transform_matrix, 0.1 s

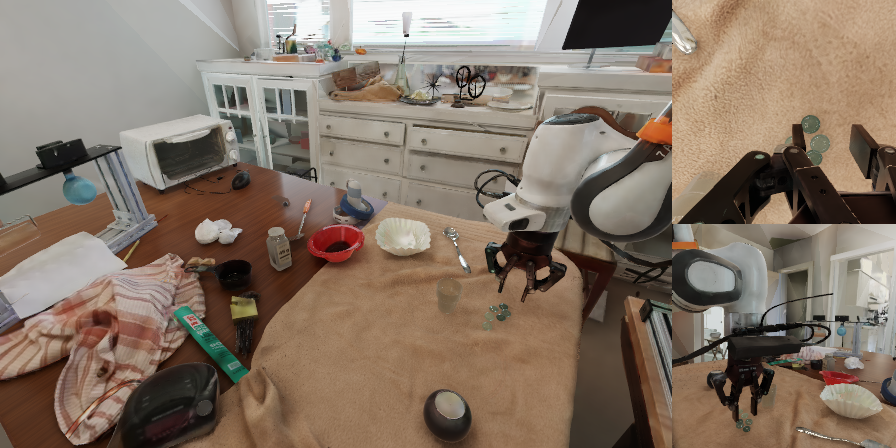R 344 -73 57, 0 0 -100, -99 12 0, 39. Camera 387 525 529, 45 -72 -52, -86 -52 -3
matrix: -0.124 -0.992 0.001 0.344 -0.992 0.124 -0.003 -0.073 0.002 -0.002 -1.000 0.057; gripper: 0.039

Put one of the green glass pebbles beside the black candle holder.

matrix: -0.116 -0.993 -0.002 0.350 -0.993 0.116 -0.002 -0.075 0.002 0.002 -1.000 0.055; gripper: 0.040
